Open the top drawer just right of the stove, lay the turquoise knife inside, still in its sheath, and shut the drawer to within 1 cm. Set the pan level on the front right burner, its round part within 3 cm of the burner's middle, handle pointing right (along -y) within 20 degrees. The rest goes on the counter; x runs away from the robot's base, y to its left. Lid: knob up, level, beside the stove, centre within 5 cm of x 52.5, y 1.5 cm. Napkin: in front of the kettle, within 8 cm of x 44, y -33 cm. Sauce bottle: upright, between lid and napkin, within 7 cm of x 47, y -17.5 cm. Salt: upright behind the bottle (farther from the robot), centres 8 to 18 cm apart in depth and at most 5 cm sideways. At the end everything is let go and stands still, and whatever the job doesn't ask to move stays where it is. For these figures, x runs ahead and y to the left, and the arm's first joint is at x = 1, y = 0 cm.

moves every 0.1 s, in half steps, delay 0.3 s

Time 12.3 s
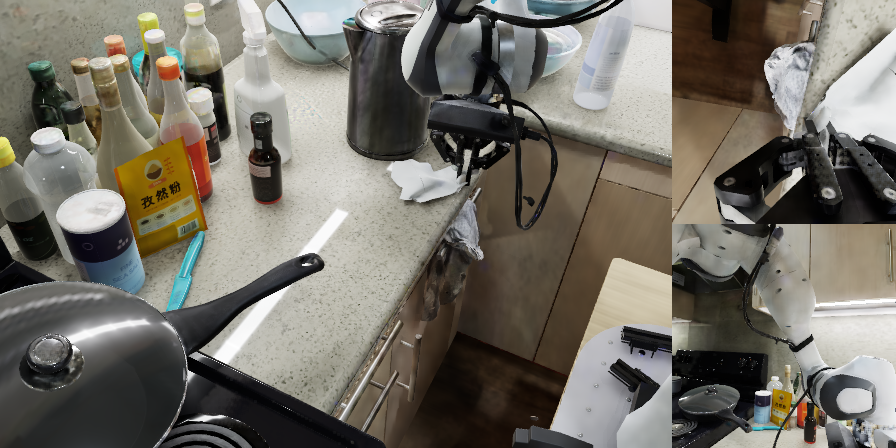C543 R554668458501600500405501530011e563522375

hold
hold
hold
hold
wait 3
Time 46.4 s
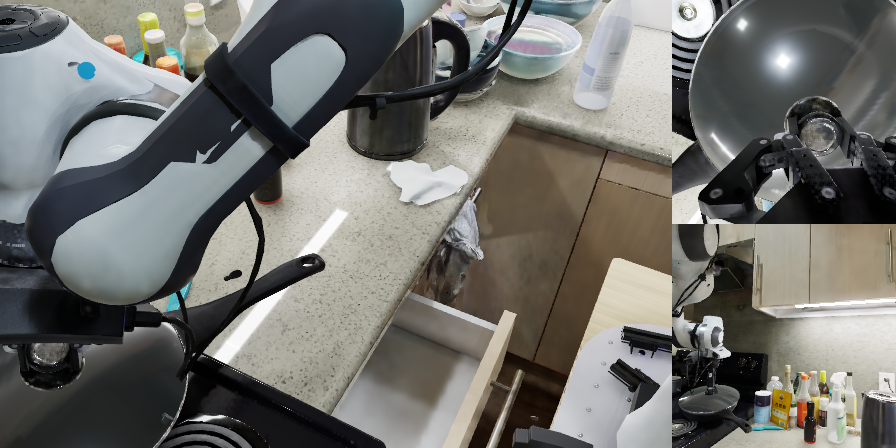C543 R430629339478598497404478482041e553516342

R577440569501496496490
R561458553
R557468551500496496490
R555472552
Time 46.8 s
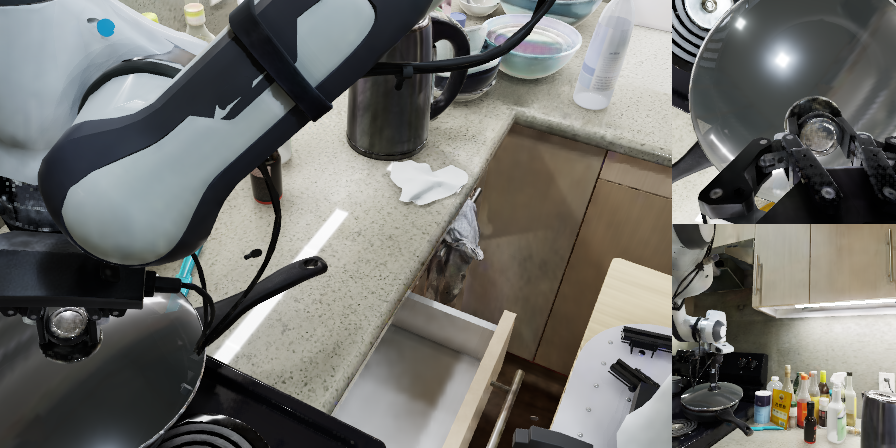C543 R438623346480598498403480484041e559512341

R560474559500496496490
R546472547
R549470550500496498490
R553468550498494498490
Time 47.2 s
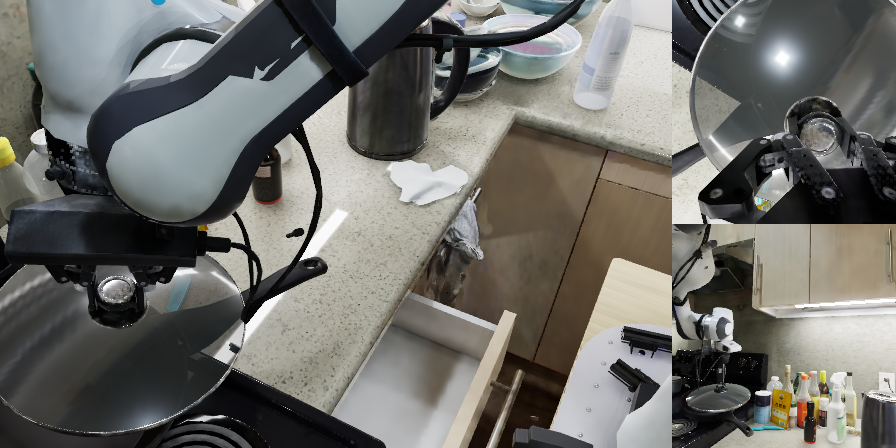C543 R447624355483599499403483484041e564509341

R560470559498494496490
R546468547
R549468550
R549468550500496498490
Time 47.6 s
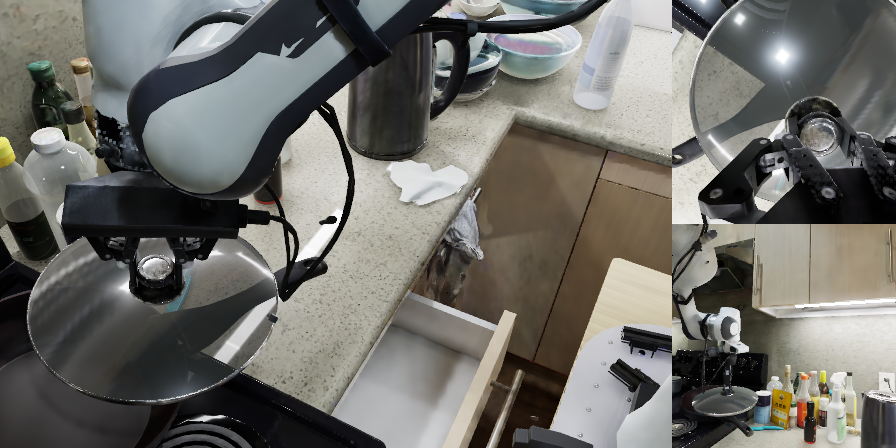C543 R455625364485599499402485484041e568508341

R556470558
R544470545
R546470549498494498490
R549470550498494498490
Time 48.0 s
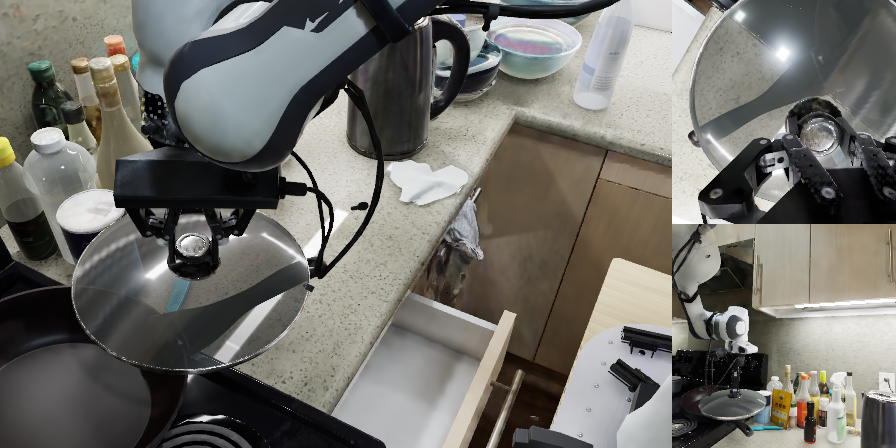C543 R463625373487599499402488484041e572507341

R554472560498494496490
R540470547
R542470549
R545470551498494498490
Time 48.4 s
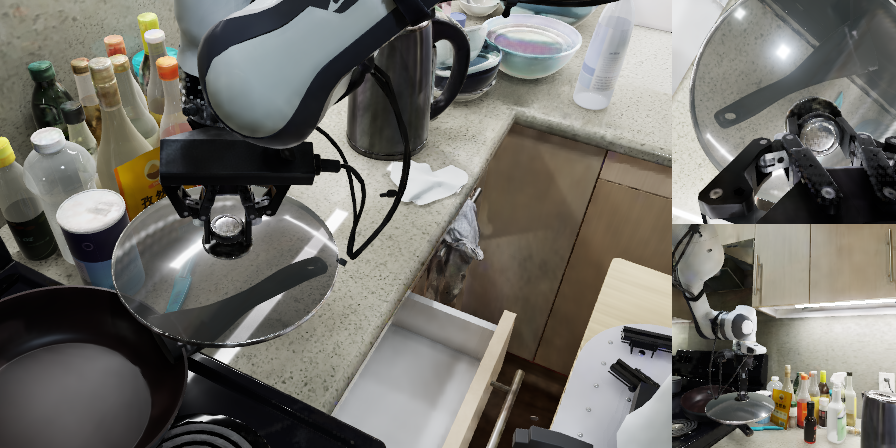C543 R471626381490599499402490484041e575506341

R554472558500494498490
R540470547
R543470551500494498490
R545472555500494498490
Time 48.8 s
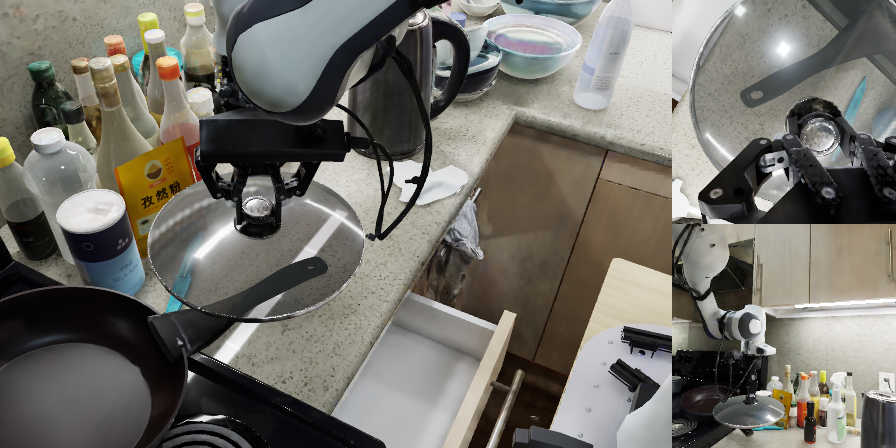C543 R479626390492600499402492484041e577505342

R552472564500494496490
R543472551
R545472555500494498490
R548472559502494498490
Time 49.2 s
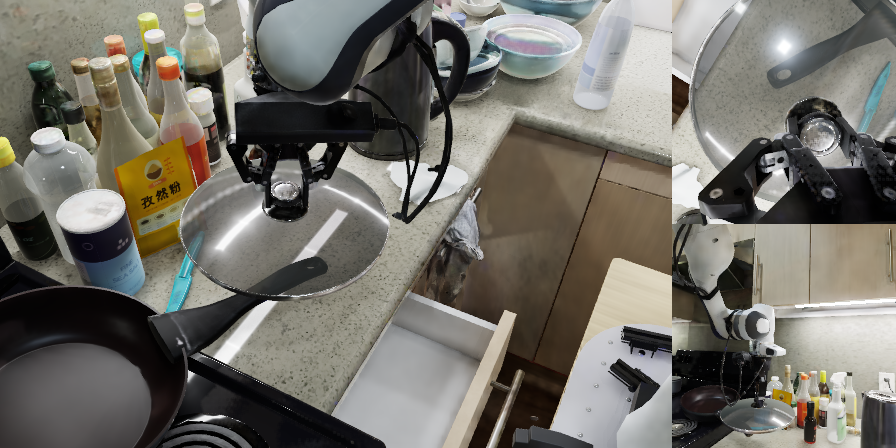C543 R486627398494600499401494484041e579505343

R555472566501494496490
R543472555501494496490
R546472559501494496490
R546472561501492496490
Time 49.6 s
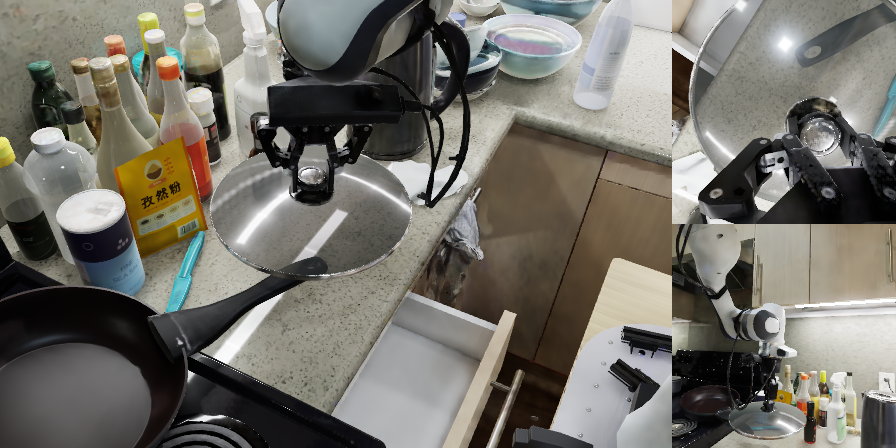C543 R494628406495600499401495485041e581505344

R551474566501492496490
R541474557501492496490
R535474554501494496490
R528474547500494496490
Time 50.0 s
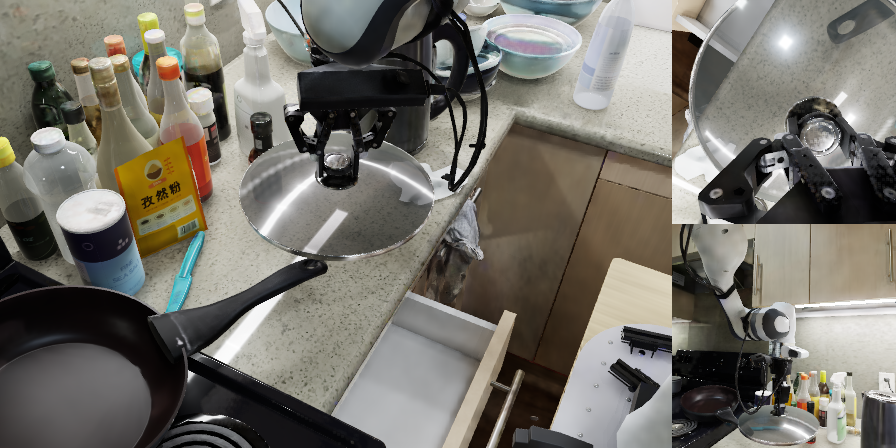C543 R502628415497600499401497484041e582505345

R522474544500494498490
R517476542500492498490
R513476541502492498490
R508476535502492498490
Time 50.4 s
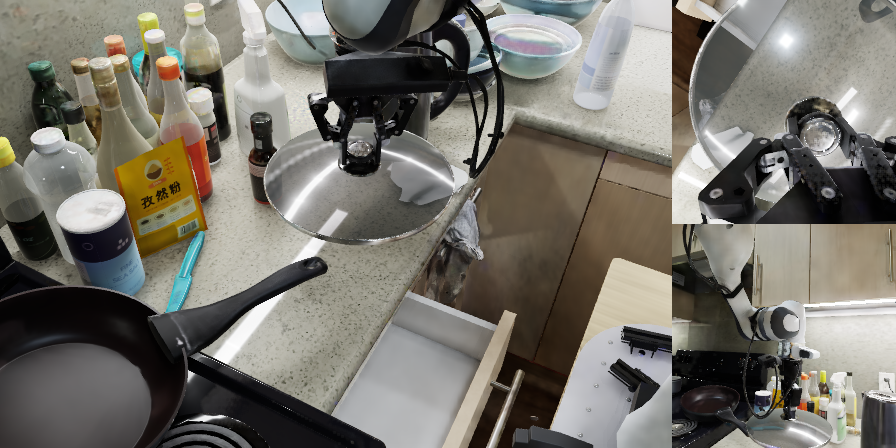C543 R509628420499600499401499485041e583505346

R504476534500494498490
R502476532500494498490
R502476532500494498490
R502476534500494496490
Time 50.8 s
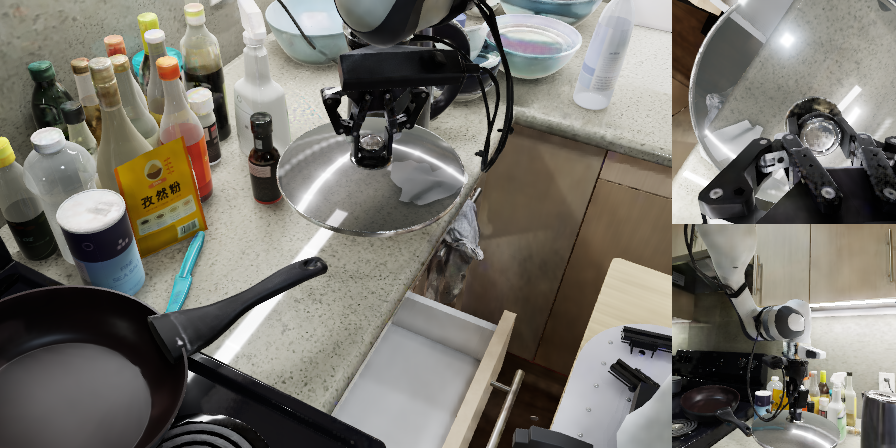C543 R512628424499600500401499484041e583505346

R498476531500494496490
R493476527500494498490
R491476523500494498490
R489476522500492498490
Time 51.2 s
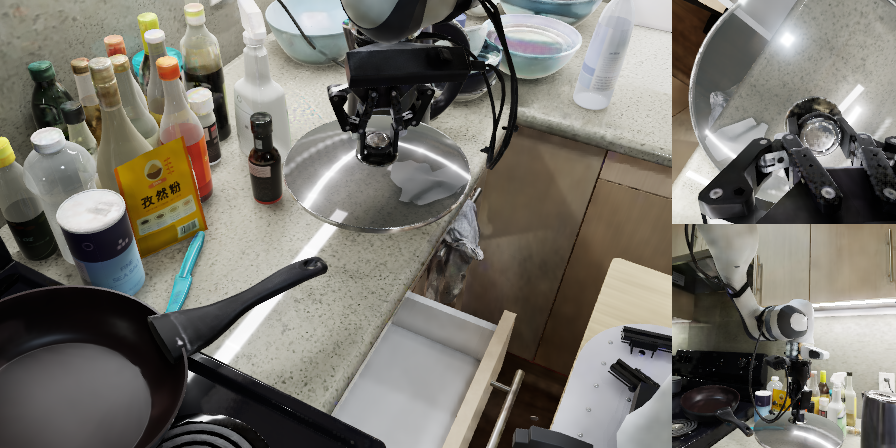C543 R514628425500600500401500485041e583505347

R489476522500492498490
R489476522500494498490
R489478522
R492484515
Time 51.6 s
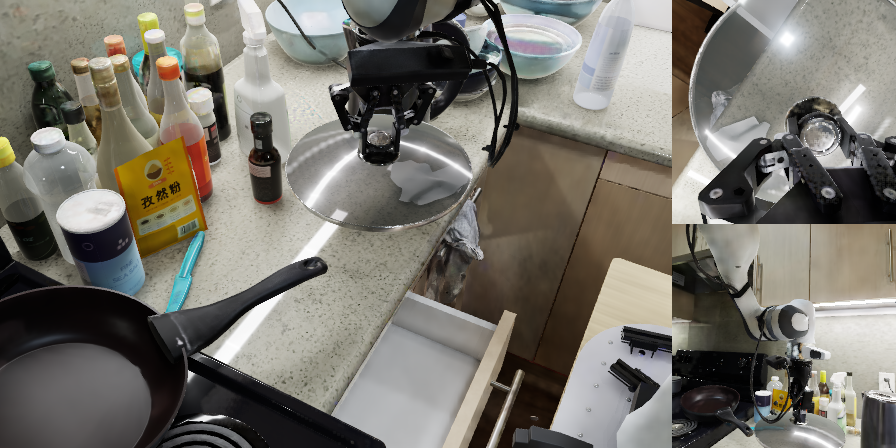C543 R514628426500600499401500484041e583505347

R495494507
R496500500
R498504496
R500502496
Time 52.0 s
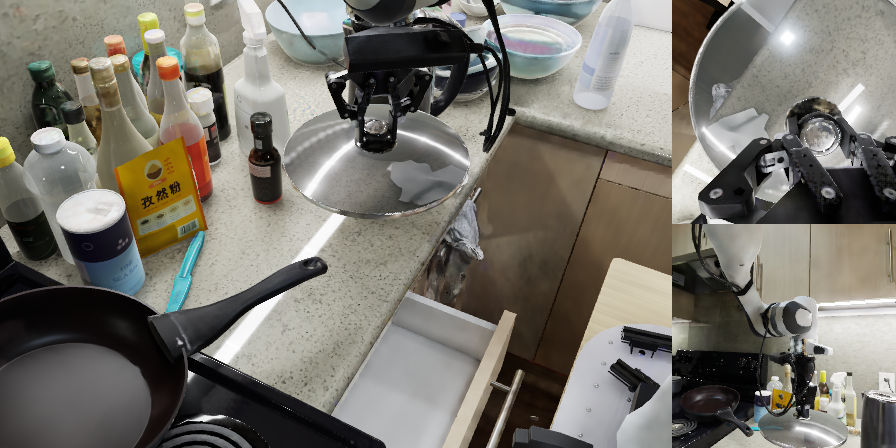C543 R513625429501600499402500482041e582505348

hold
hold
hold
hold
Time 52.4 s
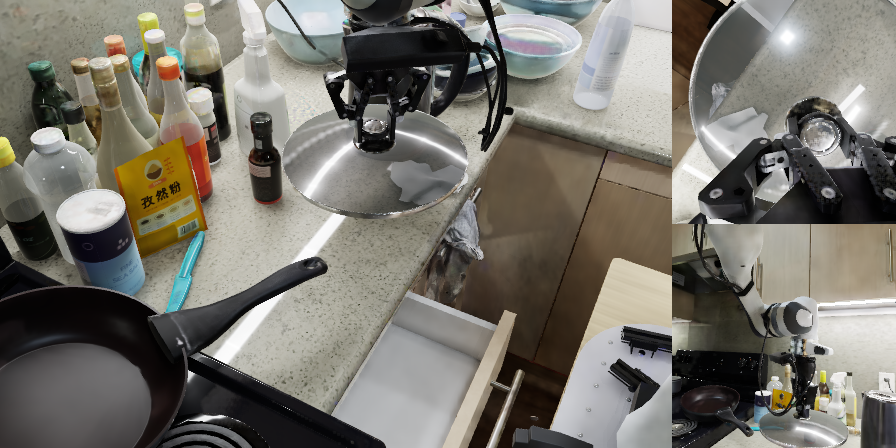C543 R513625429501600499402501482041e582505348

R500528498
R500558498
R500586500
R498606500
R496614500
R494612501
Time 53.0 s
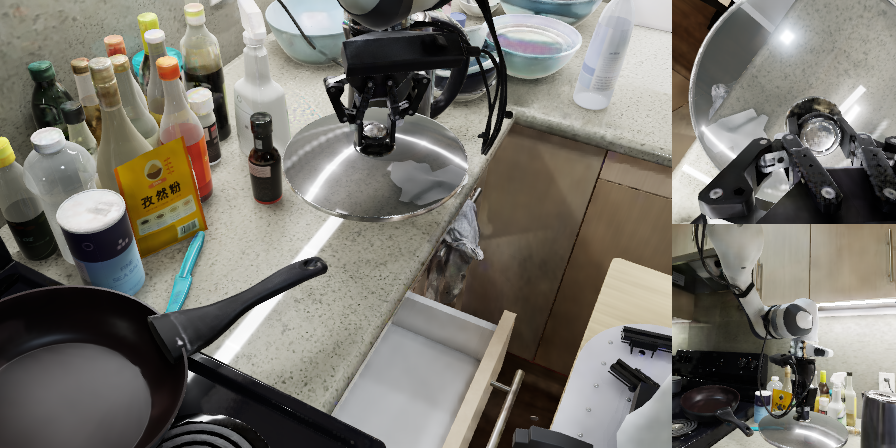C543 R513630428501600499402501482041e580506350

R480602486
R466590472
R461572465
R449548448
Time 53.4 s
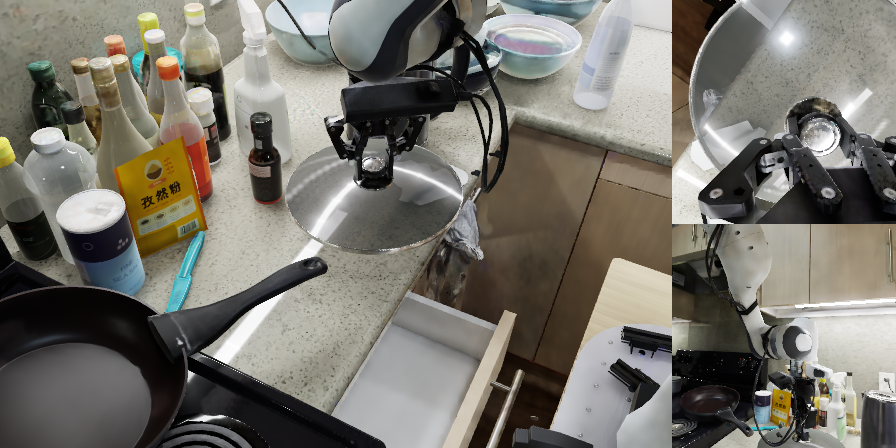C543 R513645428502600499402502481041e574509356

R439530435502504504490
R441514435502504504490
R439508431502506504490
R439506429502506504490
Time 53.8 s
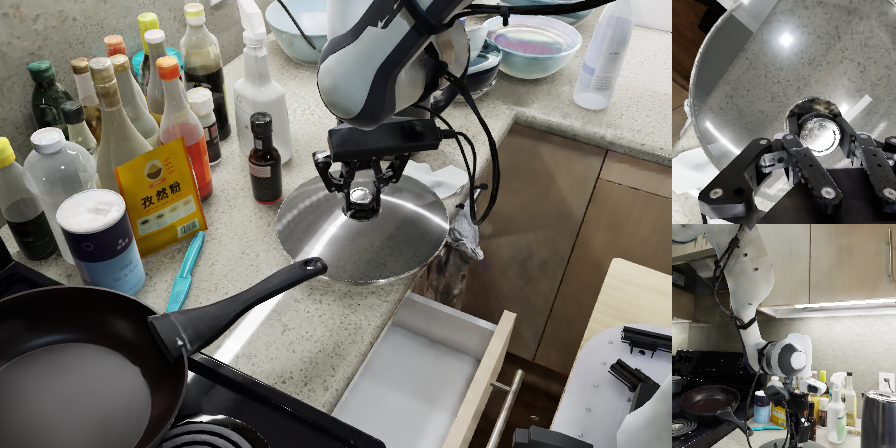C543 R507654423502600498402502479041e568512360

R448508436502506504490
R450510440502506504490
R455512447502506502490
R462514454502506502490
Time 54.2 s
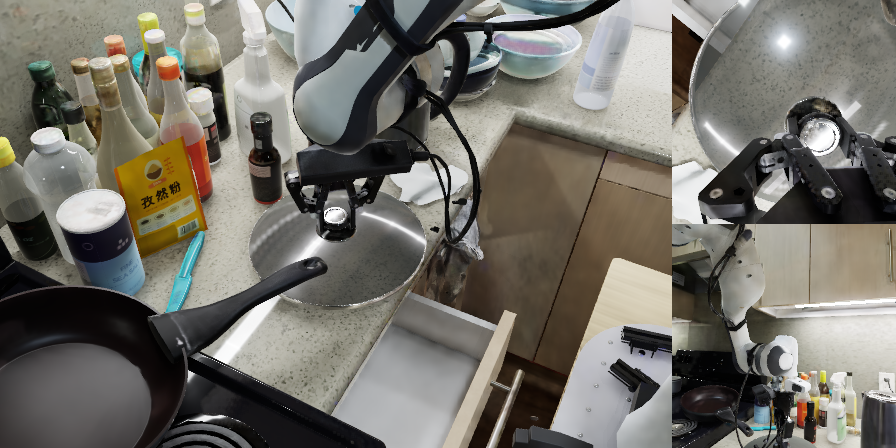C543 R497655413502600498402501479041e565513358

R465514462502506502490
R473512475504504501490
R478516483504504501490
R483520490504504501490
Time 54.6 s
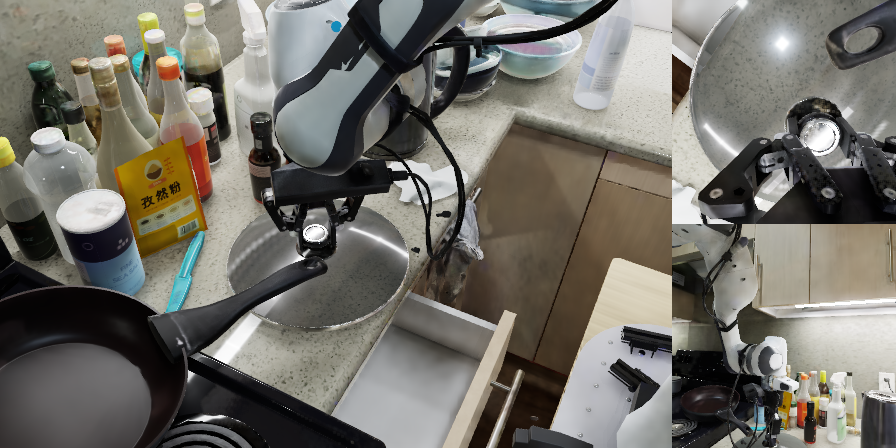C543 R492656405502600498402501480041e563513356

R485522492502506502490
R485524492502506502490
R485524492502504502490
R485522490
